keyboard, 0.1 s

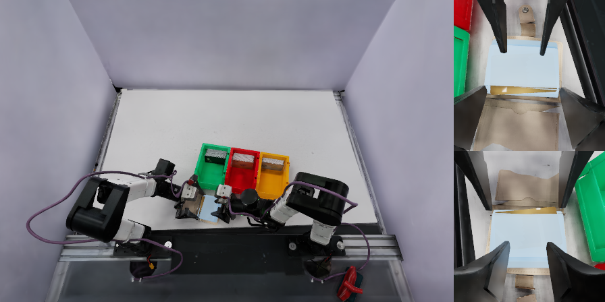R -39 924 306, -91 36 22, 24 0 97, 43. L -100 922 317, 88 45 -16, -18 0 -98, 89. Camera 957, 0 86 52, 100 -1 0

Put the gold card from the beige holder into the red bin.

L> f1 w1
